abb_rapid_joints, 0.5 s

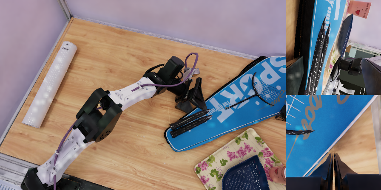R joints -19 132 108 -42 -1 -2, 486 -469 31, 38 -12 -92, -29 -96 0, 0. L joints -32 155 124 -8 61 -55, 416 -141 57, -14 -94 -30, -2 -30 95, 86. Camera 145 6 745, 36 10 -93, 28 -96 0
T_ROB_R: MoveAbsJ [-18.8,132.5,107.9,-41.9,-1.3,-2.1], vmax, fine, tool0;
T_ROB_R: g_MoveTo 0.0;
T_ROB_L: MoveAbsJ [-32.3,155.4,123.9,-7.9,61.3,-55.3], vmax, fine, tool0;
T_ROB_L: g_MoveTo 86.0;

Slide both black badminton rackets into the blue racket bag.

T_ROB_L: MoveAbsJ [-32.2,155.6,123.6,-7.5,61.5,-55.6], vmax, fine, tool0;
T_ROB_L: g_MoveTo 86.8;
